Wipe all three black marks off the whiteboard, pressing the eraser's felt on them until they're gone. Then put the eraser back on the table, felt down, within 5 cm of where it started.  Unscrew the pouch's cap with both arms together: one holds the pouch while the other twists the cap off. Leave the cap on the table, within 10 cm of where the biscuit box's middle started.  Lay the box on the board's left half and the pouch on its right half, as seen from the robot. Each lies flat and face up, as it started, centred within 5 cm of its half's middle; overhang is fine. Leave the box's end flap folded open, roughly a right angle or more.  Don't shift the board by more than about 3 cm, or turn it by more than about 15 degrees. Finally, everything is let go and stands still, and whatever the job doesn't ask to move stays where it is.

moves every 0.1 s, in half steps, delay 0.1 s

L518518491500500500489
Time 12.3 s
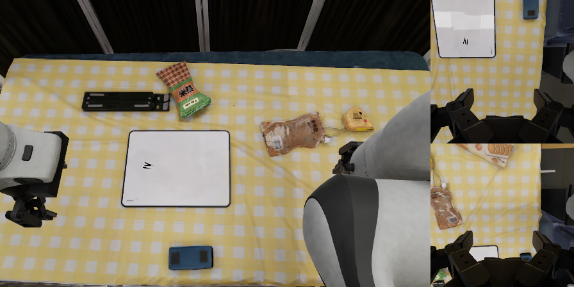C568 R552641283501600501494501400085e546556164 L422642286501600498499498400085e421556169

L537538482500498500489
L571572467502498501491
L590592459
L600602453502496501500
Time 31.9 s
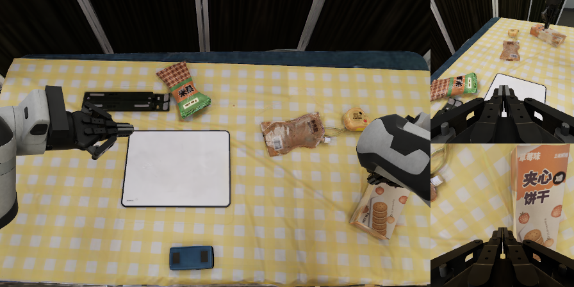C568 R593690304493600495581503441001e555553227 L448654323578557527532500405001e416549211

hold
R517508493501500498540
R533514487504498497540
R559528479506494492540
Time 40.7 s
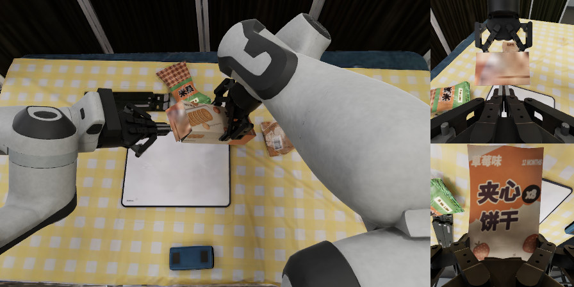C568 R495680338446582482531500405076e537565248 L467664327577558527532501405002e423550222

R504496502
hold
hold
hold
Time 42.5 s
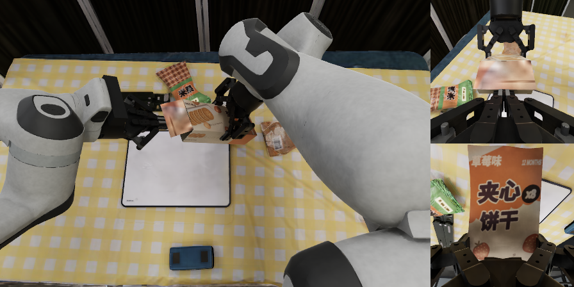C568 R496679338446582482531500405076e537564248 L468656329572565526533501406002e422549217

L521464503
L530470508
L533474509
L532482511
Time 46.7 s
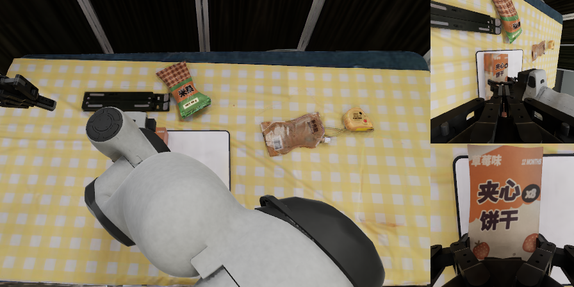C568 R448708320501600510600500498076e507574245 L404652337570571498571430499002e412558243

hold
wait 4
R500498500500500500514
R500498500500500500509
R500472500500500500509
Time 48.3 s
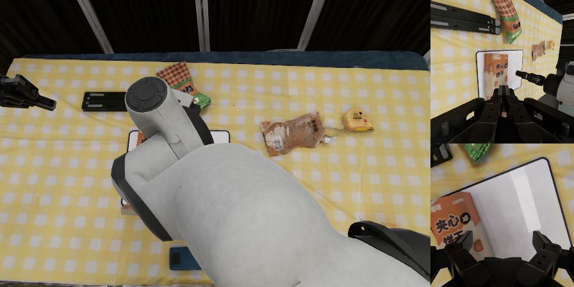C568 R478692326502600508589501454085e522562237 L404652338570571498571430499002e412559243

R642490519498558504500
R643494520496558503500
R641492521498558504500
R638492522496558503500
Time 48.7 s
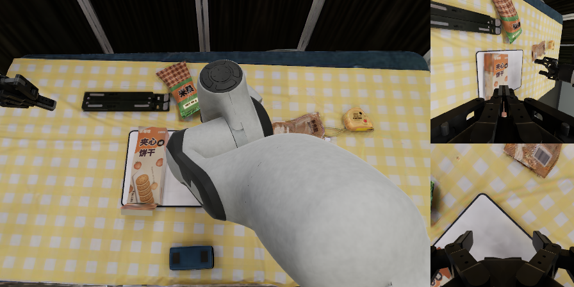C568 R509690330503600505560502420085e531558236 L404652338570571498571430499002e412559243

R639492520496558505500
R638492522496558505500
R640490522498558504500
R632498521496554503500
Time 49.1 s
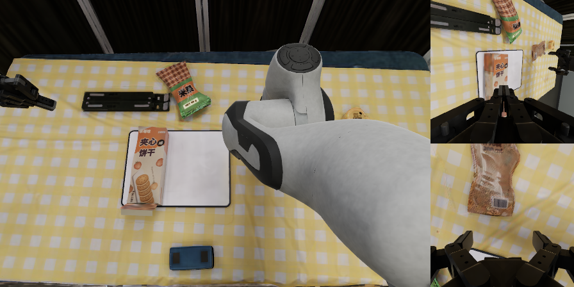C568 R539688335502600502520502402085e538558238 L404652338570571498571430499002e412559243

R625508522496550503500
R611528522496540503500
R601542521499530502500
R570544516499520502500
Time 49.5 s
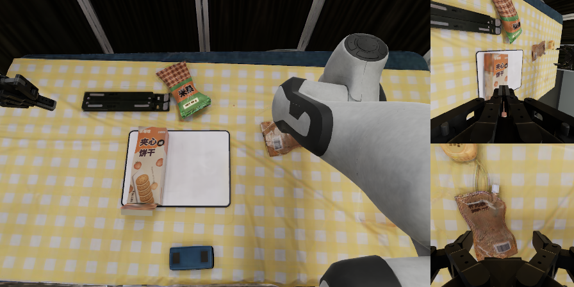C568 R564692338501600500489500401085e542561243 L404652338570571498571430499002e412559243

R553538514499512502500
R520518509
R505506507
R495500502
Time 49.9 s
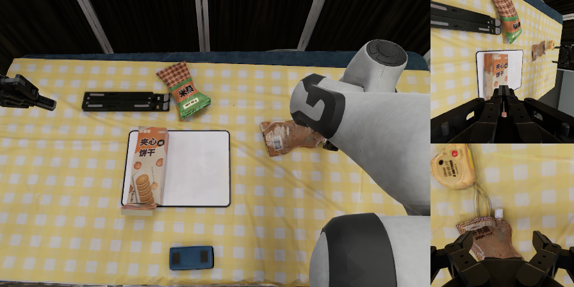C568 R571697340501600500484500401085e543565249 L404652338570571498571430499002e412559243

hold
hold
hold
hold
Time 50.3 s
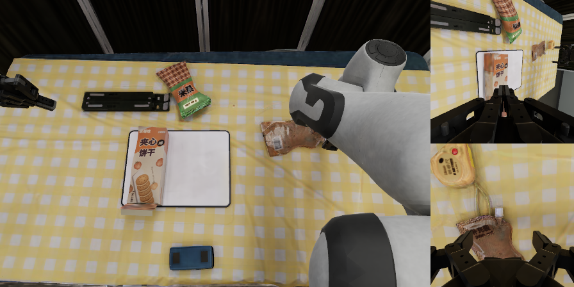C568 R570697340501600500484500401085e543565249 L404652338570571498571430499002e412559243

R508508502502500501460
R517516501502500501460
R531534504500498500460
R536544504500498500460
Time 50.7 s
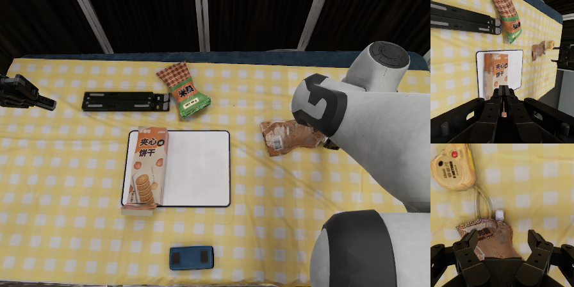C568 R573700339500600500484500401062e544566251 L404652338570571498571430499002e412559243

R528546507502500501466
R518540504503500499475
R505534504501498498485
R500532504500500500494
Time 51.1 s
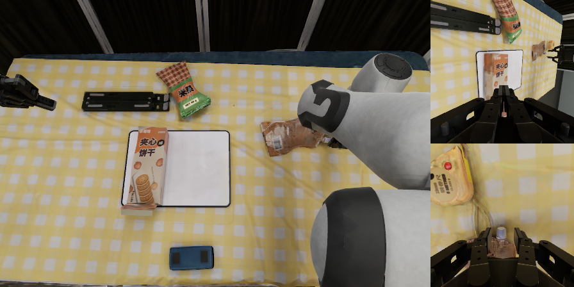C568 R578707340501600500485500401030e546570255 L404652338570571498571430499002e412559243

R500528504
R503522504
R501512503
R499504502
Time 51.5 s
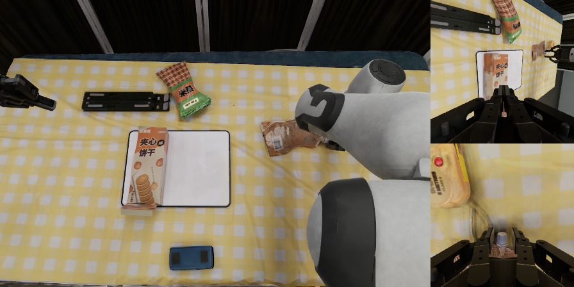C568 R577712340500600500485500401027e546573258 L404652338570571498571430499002e412559243

hold
hold
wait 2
R499500502500500500472 L500500500500500500540
R500500500500500500472 L500500500500500500540
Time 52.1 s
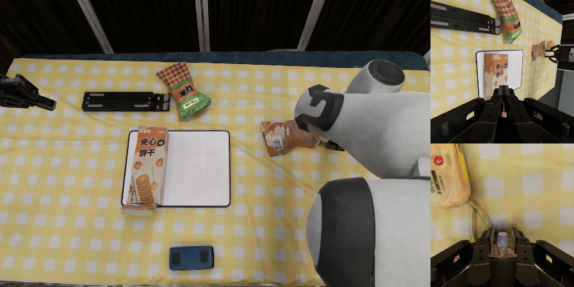C568 R578712340500600500485500401026e546573258 L404652338570571498571430499003e412559243

R500500500500500500476 L500500500500500500540
R500500500500500500484 L500500500500500500538
R500476500500500500484 L500500500500500500529
R500454500500500500484 L500500500500500500520
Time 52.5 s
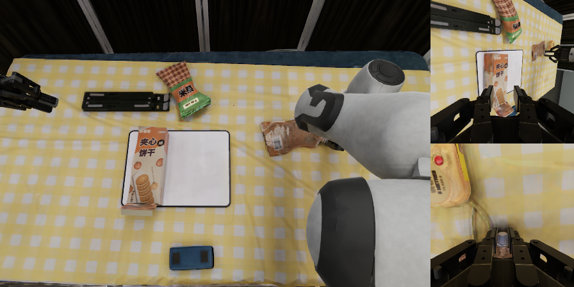C568 R578711340500600500485500401016e546571256 L404652338570571498571430499039e412559243

R490422497500494500490 L500500500500500500511
R481412498500490500490
R454420498503478504490
R436430500502470505490
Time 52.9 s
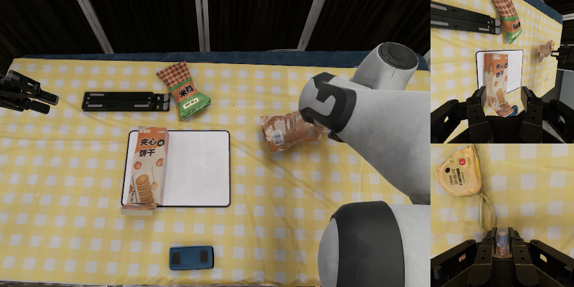C568 R573695341499600502493502400016e546565249 L404652338570571498571430499050e412559243

R413450501503460508490
R403460503505454507490
R401468504506452510490
R402468502506454510490
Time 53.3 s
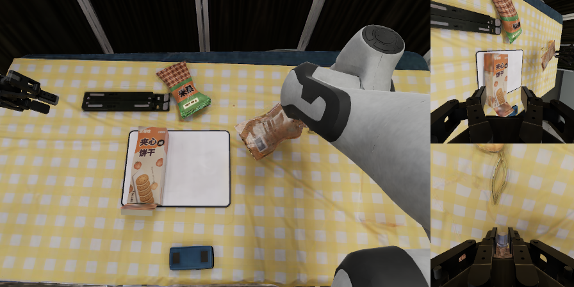C568 R556687342493600504522505403016e545560242 L404652338570571498571430499050e412558243

R403464504506454510490 L523502493501500494500
R402464506505454509490 L548504487501500489500
R400466505505452509490 L591512477501500480500
R402466506504452511490 L615514473501500474500
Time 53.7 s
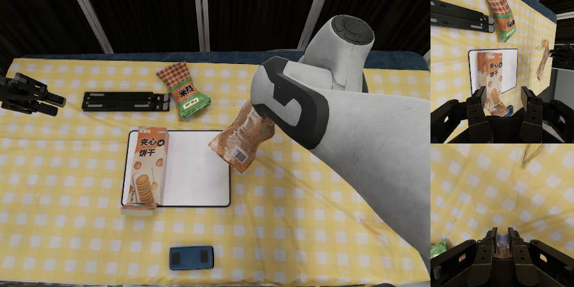C568 R533679343484599504557512419016e542558238 L413652335576565498565424499050e413558242

R403466504504454511490 L627518470500500471500
R403464504504454511490 L623518470500498471500
R402464506506454510490 L625514471500498471500
R402466506506452510490 L626514469500498471500
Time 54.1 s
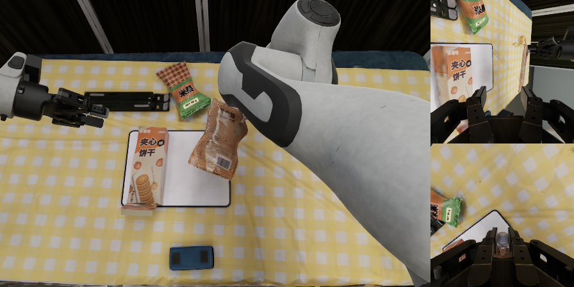C568 R514673344477597502578519441016e540558238 L436655330587549497549413499050e416557240

R424476506504464506490 L623516470500498473500
R442482506502474505490 L619516473500498473500
R476492504501486503490 L589514480501498480500
R493496501 L562510485501500485500
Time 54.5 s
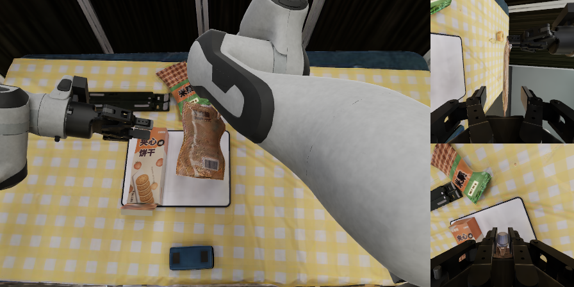C568 R499668345473596499589525462016e538559239 L461658324595531498531405500050e419557241

R504500500 L525502494501500494500
L506500496
hold
hold
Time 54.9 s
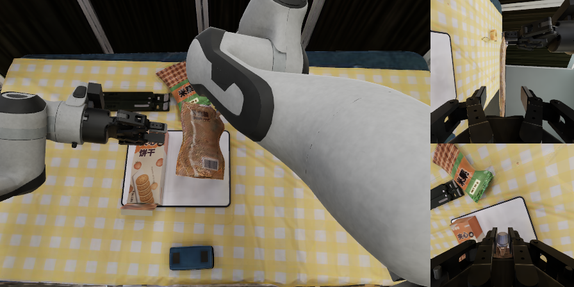C568 R499668345472596498589525463016e538559239 L466659323596526498526403499050e420557242

hold
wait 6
L521506499500500500482
L541512497500498500482
L561518498500498500484
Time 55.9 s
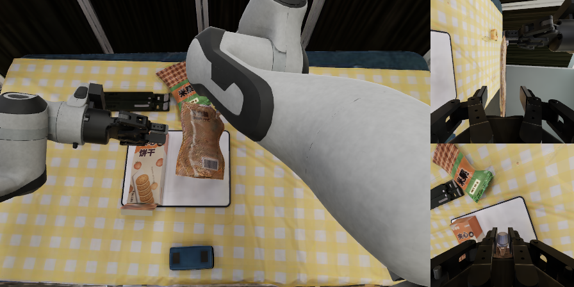C568 R499668345473596498589525463016e538559239 L468660322596526497526404499043e421557242

L563520499502498501494
L553516501
L545514504
L523508502
